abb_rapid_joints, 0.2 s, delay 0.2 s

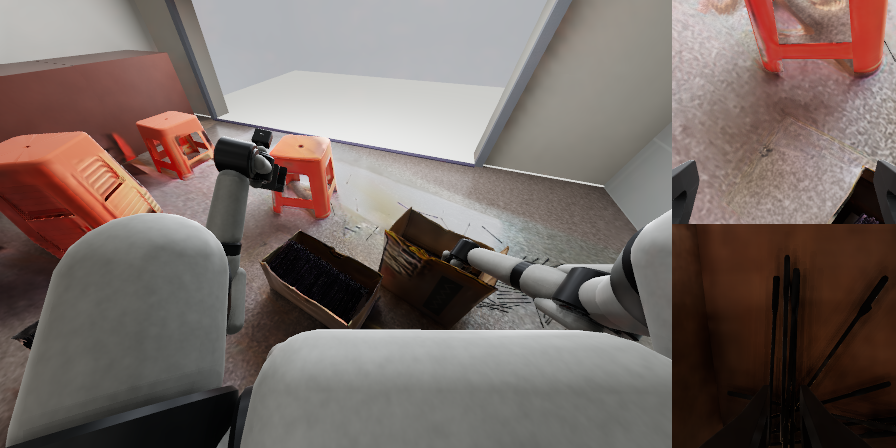R joints -24 36 -43 -65 3 38 -48, 447 -278 54, -7 21 -97, 75 -63 -19, 15. L joints -11 19 6 -130 11 88 -2, 596 273 429, 74 11 -66, -4 -98 -21, 89. Torso joints 52. Base. Camera 63 60 774, 71 1 -71, 0 -100 0
T_ROB_R: MoveAbsJ [-24.3,36.3,-43.3,-65.1,3.0,37.6,-48.1], vmax, fine, tool0;
T_ROB_R: g_MoveTo 15.1;
T_ROB_L: MoveAbsJ [-11.0,19.3,5.8,-130.4,10.5,87.7,-2.3], vmax, fine, tool0;
T_ROB_L: g_MoveTo 89.0;
Set_torso [52.4];
Set_base [0.0,0.0,0.0];

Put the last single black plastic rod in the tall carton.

T_ROB_R: MoveAbsJ [-24.0,36.5,-43.3,-65.5,3.1,37.7,-48.1], vmax, fine, tool0;
T_ROB_R: g_MoveTo 16.2;
T_ROB_L: g_MoveTo 88.9;
